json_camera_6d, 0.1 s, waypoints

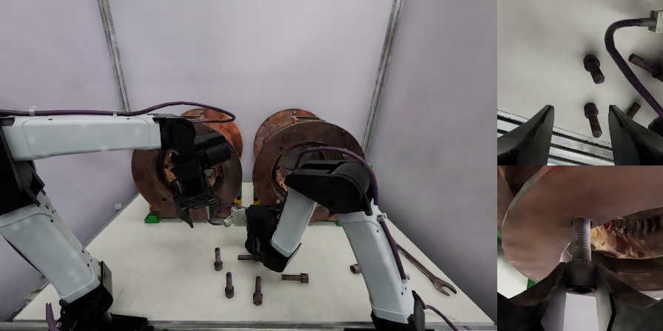R 100 148 688, 25 -34 91, 1 -94 -35, 21. L -130 139 530, -8 70 71, 90 -26 34, 44. Camera 500, 0 -93 -37
{"right": {"position": [0.100, 0.148, 0.688], "rotation": [-0.969, -0.098, 0.229, 0.011, -0.935, -0.354], "gripper": 0.021}, "left": {"position": [-0.130, 0.139, 0.530], "rotation": [-0.423, -0.671, 0.609, 0.903, -0.256, 0.345], "gripper": 0.044}}

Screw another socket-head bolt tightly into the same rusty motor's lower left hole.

{"right": {"position": [0.100, 0.146, 0.692], "rotation": [-0.969, -0.090, 0.232, 0.002, -0.935, -0.354], "gripper": 0.000}, "left": {"position": [-0.131, 0.138, 0.530], "rotation": [-0.426, -0.664, 0.615, 0.902, -0.258, 0.346], "gripper": 0.044}}
